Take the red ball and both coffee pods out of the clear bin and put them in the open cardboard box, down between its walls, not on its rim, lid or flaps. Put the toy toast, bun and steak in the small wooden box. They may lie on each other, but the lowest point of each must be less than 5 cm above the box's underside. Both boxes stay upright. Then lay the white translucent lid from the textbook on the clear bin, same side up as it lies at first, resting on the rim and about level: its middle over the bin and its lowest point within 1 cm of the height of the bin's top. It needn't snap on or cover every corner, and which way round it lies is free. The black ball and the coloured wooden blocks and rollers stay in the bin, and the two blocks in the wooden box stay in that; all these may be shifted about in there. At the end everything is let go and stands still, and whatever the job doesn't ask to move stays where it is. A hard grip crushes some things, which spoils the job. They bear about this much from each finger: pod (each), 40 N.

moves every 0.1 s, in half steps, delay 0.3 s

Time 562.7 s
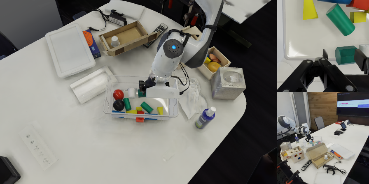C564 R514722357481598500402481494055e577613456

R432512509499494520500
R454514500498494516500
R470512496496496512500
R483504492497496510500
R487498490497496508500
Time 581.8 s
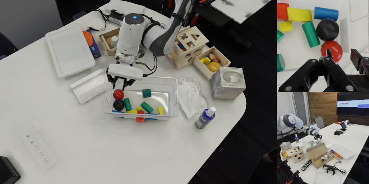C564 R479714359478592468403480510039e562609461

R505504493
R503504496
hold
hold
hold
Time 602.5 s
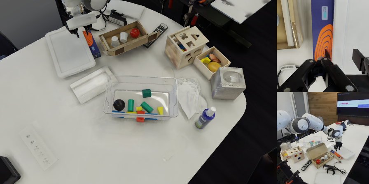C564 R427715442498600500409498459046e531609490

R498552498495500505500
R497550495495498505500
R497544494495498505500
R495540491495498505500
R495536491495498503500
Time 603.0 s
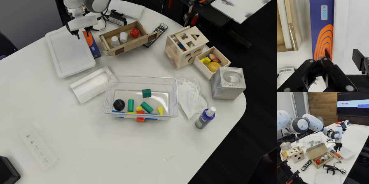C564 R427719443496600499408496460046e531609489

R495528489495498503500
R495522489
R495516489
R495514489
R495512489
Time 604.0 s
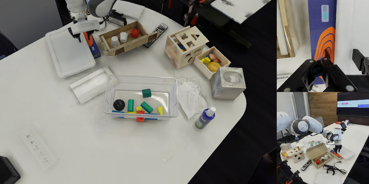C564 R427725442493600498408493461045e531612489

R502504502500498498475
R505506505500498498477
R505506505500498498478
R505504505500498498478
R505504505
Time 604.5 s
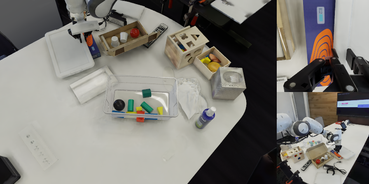C564 R425725441492600496409491460022e531615490

R505504505
R505504505
R505504505
R505504505
R505504505
R505504505
R505504505
R505504505
R505504505
R505504505
R505504505
R505482505
R505460505
R503424506
R503390508500498498490
R512350502502490498490
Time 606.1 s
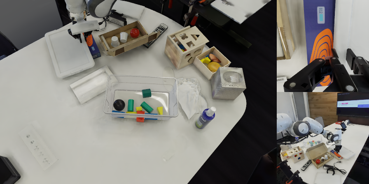C564 R425725441492600496409491460022e531614490

R527326496503484496490
R564324477503478494490
R592332462505474495490
R625368445505470495490
R647398434507468495490
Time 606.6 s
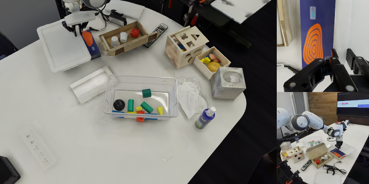C564 R422708439490599494412488454022e532602489

R657436431507464495490
R655458431506462499490
R647470434506460501490
R640470437504458503490
R634466436503458505490
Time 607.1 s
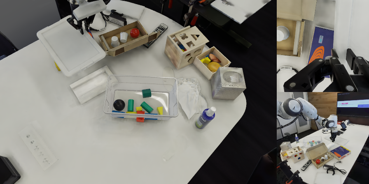C564 R440689422495599491422491438022e541581482

R630460435501456504490
R626458435501456506490
R625458433501458506490
R623458432501458506490
R623460432503460506490
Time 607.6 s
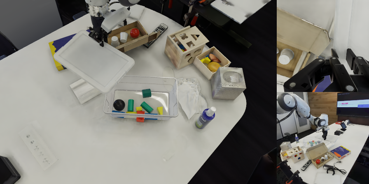C564 R465688403498599490442491419022e551573477

R621454432503462506490
R619450430501462506490
R617468432501466506490
R614490433503468506490
R585532455503474506490
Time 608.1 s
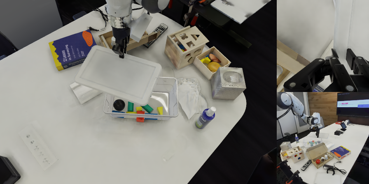C564 R488685384501599489465490407022e559569473

R554566473503478506490
R515584494503484506490
R489586505501488508490
R479554505501492508490
R480522501499496508490
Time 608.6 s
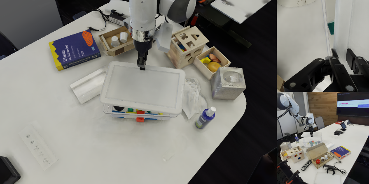C564 R509689372504599489483490402022e565570469

R484494498499498506490
R486480496499498506490
R490494497497498506490
R492510501497498506490
R495524503497498506490
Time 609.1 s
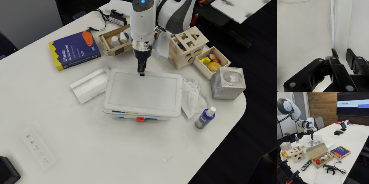C564 R508700373503599490486490401022e563578466

R495530505497498506490
R495528505497500506490
R495524505499500506490
R495518505
R497514504497500506490
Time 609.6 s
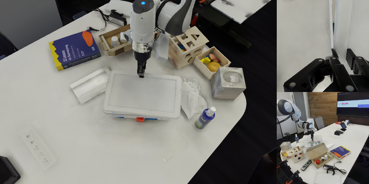C564 R507703372502599488487488402022e563579466

R496506501
R497502504
R497498506
R499496508
R499496508
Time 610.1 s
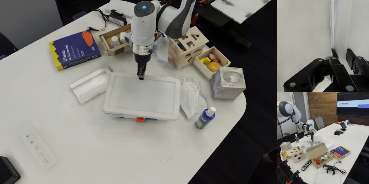C564 R507707372500599487487487402022e562582465

R499496508
R499496508502500502519
R501496508502500502519
R501494506502500500519
R503494506500500500513
R503494506
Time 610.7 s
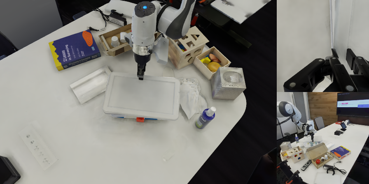C564 R506707372499599486487486402026e562582465

R503496505
R503496505
hold
hold
hold
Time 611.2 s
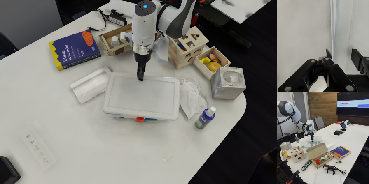C564 R506707372499599486488486402042e562581465

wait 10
R499472496502502498500
R497444494505502497500
R502416502511500493500
R508396515515500492500
R519388539524500487500
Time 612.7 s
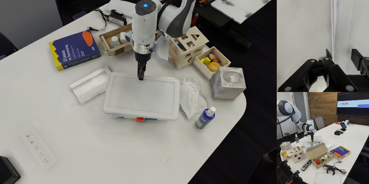C564 R507706372499599486487486402042e562579466

R528388558528500486500
R523422550524502489500
R513456534515502494500
R509486523510502497500
R505504519508500499500
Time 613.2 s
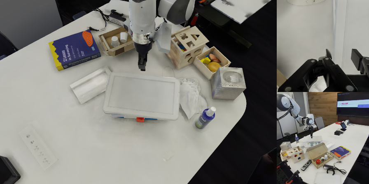C564 R509688376506600496487497401042e564571469

R504506515506500499500
R503502510
R501500506
hold
R502498498
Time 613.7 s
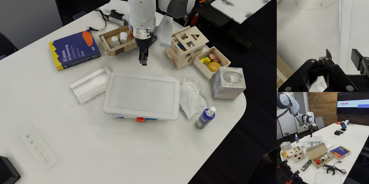C564 R510684379508600500487501401042e564568470

R503498496
R503498496
R501498496
hold
hold
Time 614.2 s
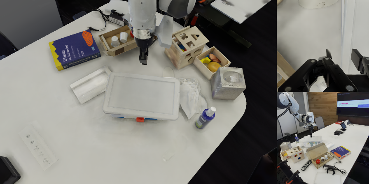C564 R510684380507600502487503401042e565568470

R501498496
R501498496
hold
hold
hold
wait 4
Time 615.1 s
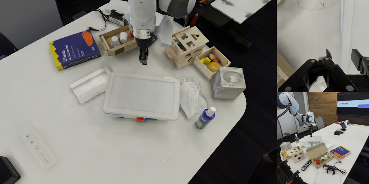C564 R510684379508600501487502401042e565568470

hold
hold
hold
hold
hold
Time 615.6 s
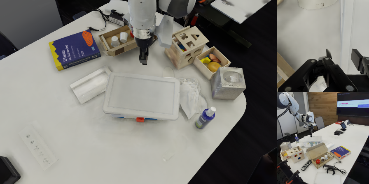C564 R510684379508600501487502401042e565568470

hold
hold
hold
hold
hold
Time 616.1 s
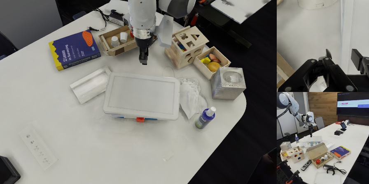C564 R510684379508600501487502401042e565568470

done
